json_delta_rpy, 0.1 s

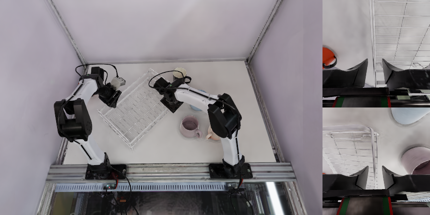R 334 -18 93, 40 -11 -91, -67 -71 -21, 45. L 362 306 97, 25 -26 -93, -68 -73 2, 46. Camera -180 -4 953, 51 3 -86, 0 -100 -4

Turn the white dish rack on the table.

{}
